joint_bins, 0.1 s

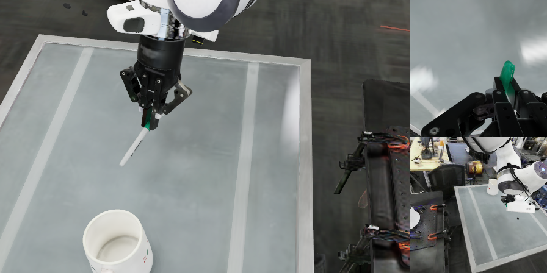R joints -50 35 43 -118 2 147 -89, 613 -22 95, 13 39 -91, -96 29 -1, 12. Camera 438 462 719, 9 -59 -80, -99 -15 0

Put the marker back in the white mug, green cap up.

135 123 127 128 125 126 138 0
